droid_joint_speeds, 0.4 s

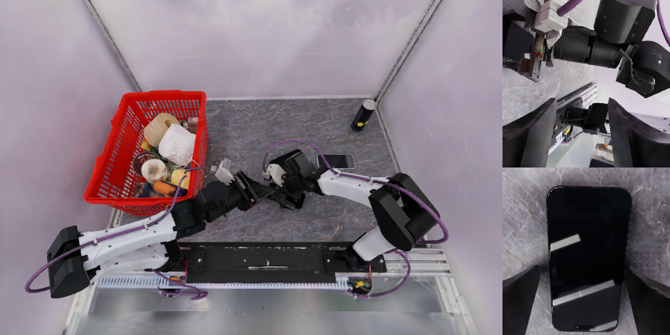R joints 36 91 45 -17 -17 -30, 237 -88 18, 17 49 -85, 94 -34 -1, 83. L joints -61 57 31 7 -10 -77, 171 -6 204, 61 -73 -31, -1 -40 92, 48. Camera -109 17 851, 49 3 -87, 1 -100 -3

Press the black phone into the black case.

[0.00, 0.00, 0.00, 0.00, 0.00, 0.00, 0.00, 0.00, 0.00, 0.00, 0.00, 0.00, 0.00, 0.43]
